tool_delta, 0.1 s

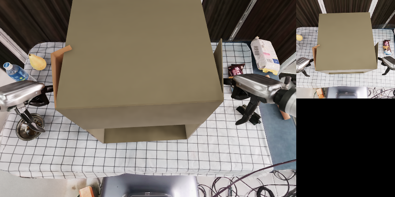R 216 499 192, -58 75 -31, -40 7 91, 105, tips -18 63 141, -24 158 141, -27 81 82, -41 81 70, -57 80 61. L -277 495 174, 46 85 -26, 34 10 94, 102, tips -17 61 142, -10 153 146, 9 80 89, 27 80 84, 43 78 76. Camera 882, -1 92 40, 100 2 0

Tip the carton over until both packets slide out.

R508514501499502496501 L500509503499499501501i500501500
